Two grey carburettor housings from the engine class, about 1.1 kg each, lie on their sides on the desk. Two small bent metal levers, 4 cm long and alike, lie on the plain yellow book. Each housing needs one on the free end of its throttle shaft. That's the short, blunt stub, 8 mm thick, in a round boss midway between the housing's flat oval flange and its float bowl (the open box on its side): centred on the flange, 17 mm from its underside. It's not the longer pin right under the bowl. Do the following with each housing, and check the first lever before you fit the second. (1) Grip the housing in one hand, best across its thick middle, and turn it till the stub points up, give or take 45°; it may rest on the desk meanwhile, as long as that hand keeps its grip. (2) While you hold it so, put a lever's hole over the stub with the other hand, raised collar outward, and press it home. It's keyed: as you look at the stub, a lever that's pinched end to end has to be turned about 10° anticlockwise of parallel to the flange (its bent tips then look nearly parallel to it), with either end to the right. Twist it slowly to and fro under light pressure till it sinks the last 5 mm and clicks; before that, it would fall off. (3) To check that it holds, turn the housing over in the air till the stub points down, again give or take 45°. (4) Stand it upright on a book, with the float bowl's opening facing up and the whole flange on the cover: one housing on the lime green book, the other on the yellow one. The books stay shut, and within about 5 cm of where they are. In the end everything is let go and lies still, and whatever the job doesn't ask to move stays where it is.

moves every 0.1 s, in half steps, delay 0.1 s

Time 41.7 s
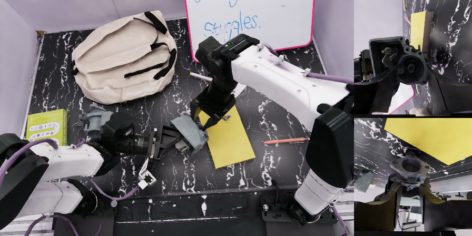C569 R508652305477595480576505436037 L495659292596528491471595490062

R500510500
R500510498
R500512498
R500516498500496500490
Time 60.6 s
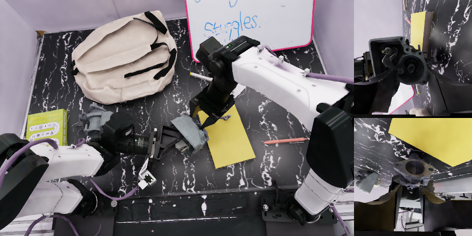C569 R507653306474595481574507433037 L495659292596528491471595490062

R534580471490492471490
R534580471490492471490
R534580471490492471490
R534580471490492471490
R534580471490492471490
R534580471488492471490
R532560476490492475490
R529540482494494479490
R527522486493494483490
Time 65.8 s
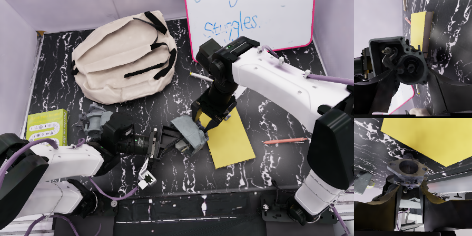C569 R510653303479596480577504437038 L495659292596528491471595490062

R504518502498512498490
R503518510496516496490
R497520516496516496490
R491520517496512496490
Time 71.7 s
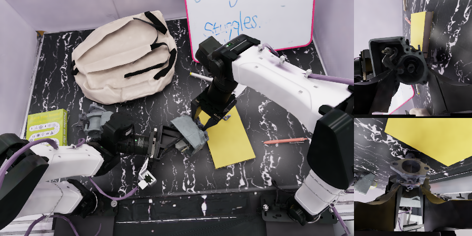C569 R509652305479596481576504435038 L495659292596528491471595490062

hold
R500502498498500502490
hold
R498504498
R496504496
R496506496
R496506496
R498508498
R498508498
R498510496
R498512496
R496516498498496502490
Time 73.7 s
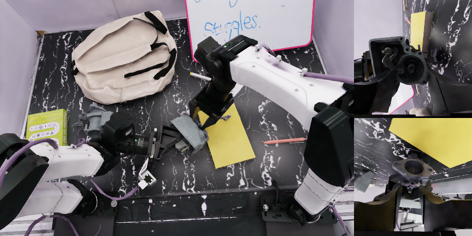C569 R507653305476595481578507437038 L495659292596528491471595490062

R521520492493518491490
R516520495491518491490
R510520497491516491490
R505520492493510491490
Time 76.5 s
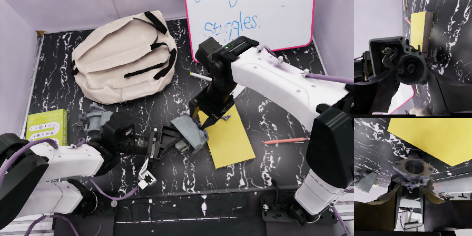C569 R507653305475595481575506434037 L495659292596528491471595490062

R533582468488492471490
R533582468488492471490
R530562474490494475490
R530542480491494481490
R527524486493496485490
R525504492495496490490
R518492497499498492490
R514478501500500496490
R508484497
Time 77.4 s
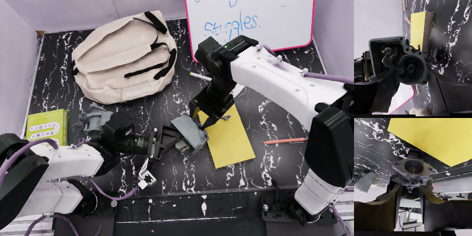C569 R507653305476595480576506435037 L495659292596528491471595490062

R506494494
R505502492
R507504490
R507504492
R508502495
R511502493
R511502493
R511502493
R509504493
R508502495
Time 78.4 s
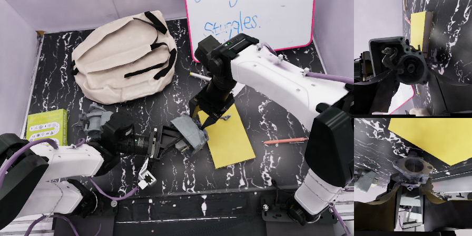C569 R508653305476595480576505435037 L495659292596528491471595490062

R504498498
R502494500
R500494500
R500494502
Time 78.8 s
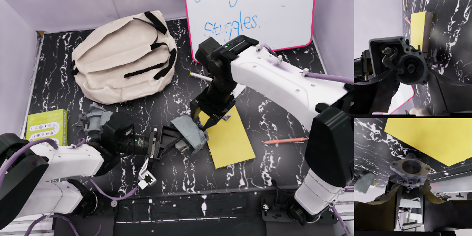C569 R508653305477595480576504435038 L495659292596528491471595490062

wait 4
R500502500
R500504498
R500506498
R500506498
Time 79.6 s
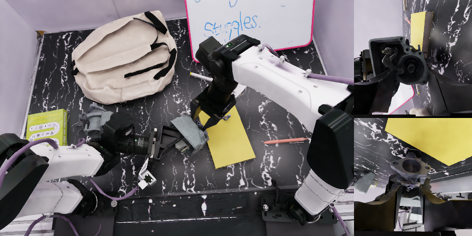C569 R509653304477595480576504435038 L495659292596528491471595490062

R498506498
R498506500
R498508500
R496508500
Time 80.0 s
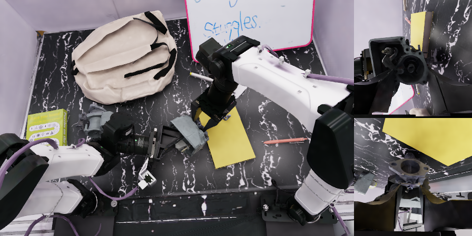C569 R509653304478595480576504435038 L495659292596528491471595490062

R494510504500494502490
R492514505500488500490
R488514501502486502490
R486512497502484502490
R491512491500488500490
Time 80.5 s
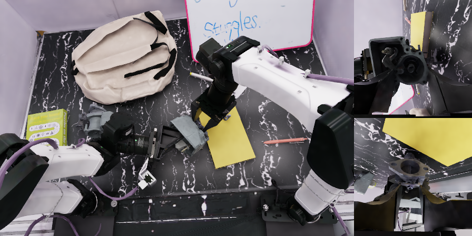C569 R509653304478595480577504436038 L495659292596528491471595490062

R495512488500492500490
R503514490498500498490
R509516491496506498490
R510518497494510496490
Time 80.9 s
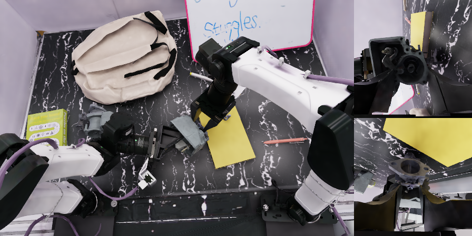C569 R509653304477595481577506436038 L495659292596528491471595490062

R510520503492514493490
R504520506492514493490
R499522508492512493490
R494520506492506495490
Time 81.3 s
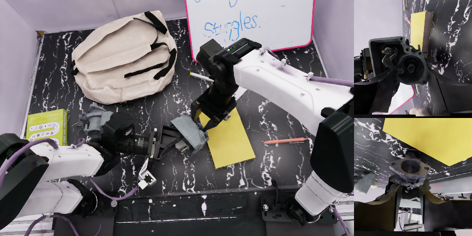C569 R508653304476595482574505432038 L495659292596528491471595490062

R490518501494502496490
R494518498496494498490
R498518496498488498490
R500516500500482500490
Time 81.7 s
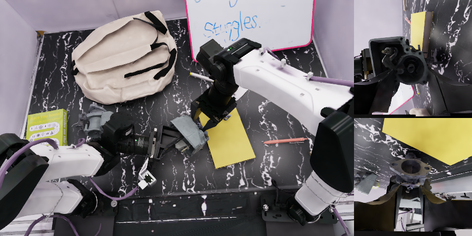C569 R508653304477595481573505431038 L495659292596528491471595490062

R500514500500476502490
R502522498498480498490
R502530498496486494490
R506540494491500487490
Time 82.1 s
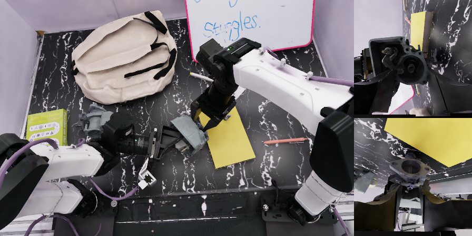C569 R509653304476595482577507436038 L495659292596528491471595490062

R511546491489510483490
R511548491489510483490
R513554487487508481490
R517558483488504479490
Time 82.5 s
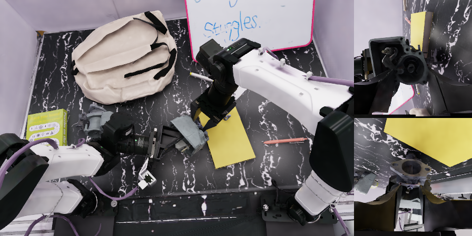C569 R508654304477596482574505433038 L495659292596528491471595490062

R519562481486502479490
R522566478486502477490
R522566478486502477490
R524572478486494477490
R524578476488486477490
R524578476488486477490
R524578476488488477490
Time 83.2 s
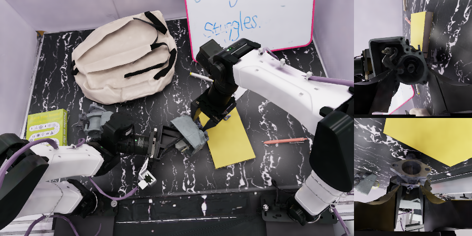C569 R508654304477596482574505433038 L495659292596528491471595490062

R524576476486490475490
R524576476486490475490
R526576476486490475490
R524576476486492475490
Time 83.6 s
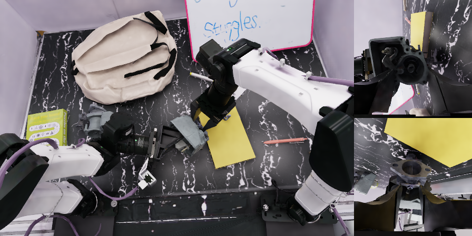C569 R508654304476595482575506434038 L495659292596528491471595490062

R524576478486492475490
R524576478486492475490
R524576478486494475490
R524576478488486475490
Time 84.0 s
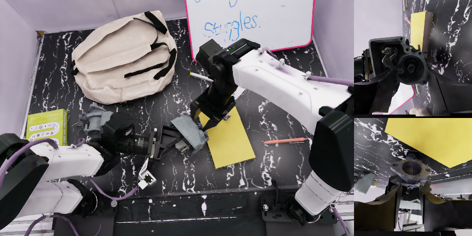C569 R508654304476595482576507436037 L495659292596528491471595490062

R526574480488482475490
R528572478488482475490
R528576478488484473490
R530580476486490471490
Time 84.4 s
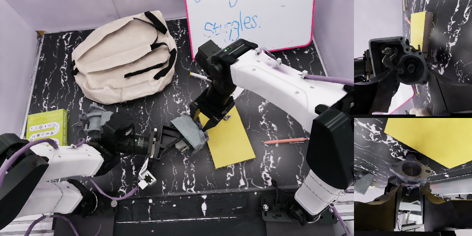C569 R508655304477595481577506436037 L495659292596528491471595490062

R534584473484498469490
R536588471483502465490
R539592467481508462490
R539592467481508462490
R541596465481508460490
R541598465481506460490
R541600467483500461490
R541602467483492463490
R541602467483492463490
